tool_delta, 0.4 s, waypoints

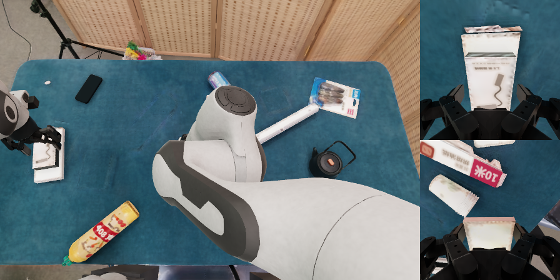R -48 686 178, -28 95 -12, 37 0 -93, 74. L -515 809 283, 4 98 -21, 98 0 19, 85. Camera 853, 1 93 37, 100 -1 0

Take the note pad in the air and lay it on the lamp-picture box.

R494494502500500500460 L498502481499501502499
